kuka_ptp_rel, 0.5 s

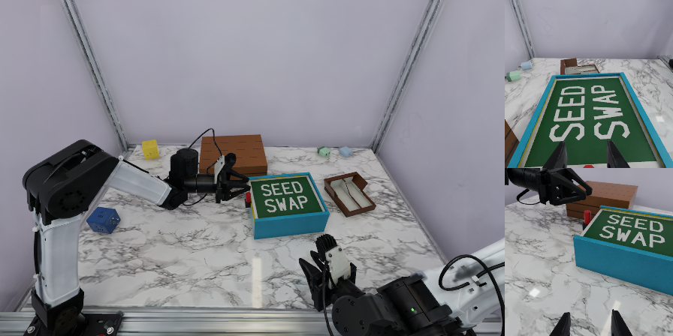R joints 101 67 22 2 66 41, 105 -135 142, 84 47 -28, 49 -87 -1, 29. L joints -34 115 58 46 47 10, 343 13 154, 14 -98 -13, -99 -14 -4, 33. Camera -180 1 658, 76 -1 -64, 0 -100 1

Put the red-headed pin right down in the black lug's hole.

END
